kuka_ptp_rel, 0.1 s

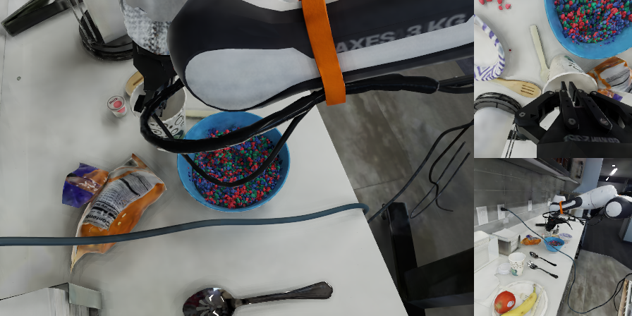R joints -7 43 -5 -73 6 130 -4, 795 -144 94, 24 -4 -97, 17 98 1, 12. Camera 655 169 539, 2 -46 -89, -100 -6 1

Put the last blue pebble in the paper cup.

PTP_REL {A1 0.01, A2 -1.26, A3 -0.02, A4 -0.39, A5 -0.12, A6 -0.84, A7 0.03}
GRIP(12.3)
